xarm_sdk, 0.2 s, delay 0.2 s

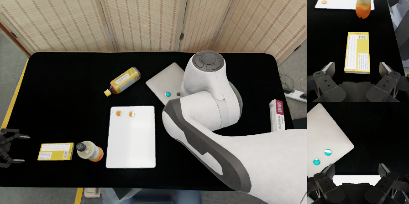R 435 -127 195, 0 0 -100, -100 -6 0, 85. L 300 529 95, 5 -67 -74, -100 -8 0, 85. Camera 183 -19 852, 41 3 -91, 3 -100 -2
right.set_servo_cartesian([435.3, -126.8, 195.2, 179.8, -0.3, -86.7])
right.set_gripper_position(845)
left.set_servo_cartesian([300.4, 529.0, 94.9, 179.7, -42.2, -85.4])
left.set_gripper_position(850)

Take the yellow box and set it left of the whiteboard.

right.set_servo_cartesian([435.1, -126.8, 195.0, 179.8, -0.2, -86.7])
right.set_gripper_position(850)
left.set_servo_cartesian([300.7, 525.4, 94.8, 179.7, -42.3, -85.5])
